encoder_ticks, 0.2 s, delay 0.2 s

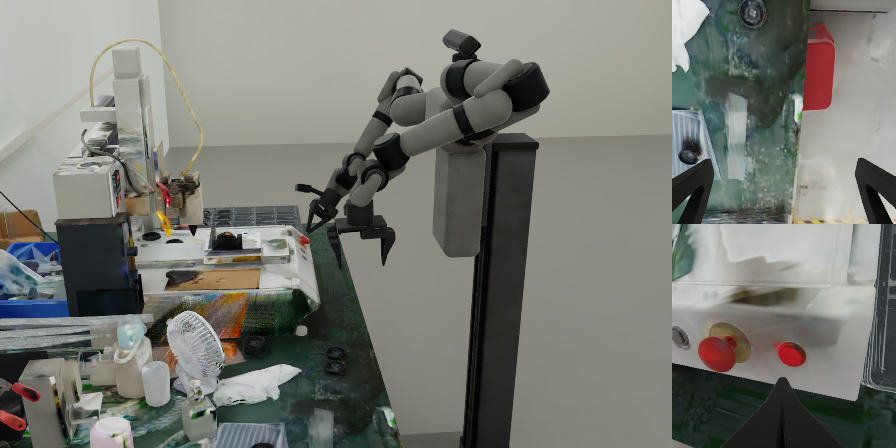R joints 11 103 -26 -127 86 -2 -3, 351 -303 144, 58 35 -74, 18 -94 -30, 0. L joints -65 101 -75 -129 -1 19 -64, 280 357 313, -4 2 -100, -100 -4 4, 89. Camera 472 1804 931, -9 -94 -34, -100 9 0
2179,3219,1757,602,3031,2030,2018,0,1314,3201,1193,583,2033,2259,1322,89

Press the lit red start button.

2182,3201,1768,610,3025,2039,2019,0,1314,3201,1193,583,2033,2259,1322,89
